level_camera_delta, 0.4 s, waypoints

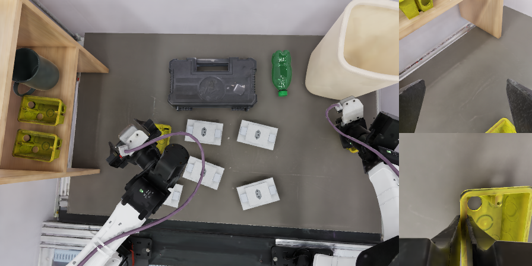R 430 818 99, -3 84 54, 90 -21 37, 6. L -243 621 72, -73 9 67, 68 14 72, 88. Camera 861, -6 99 11, 100 6 0

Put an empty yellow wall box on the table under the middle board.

R496467497499503502494 L557501479500522503501
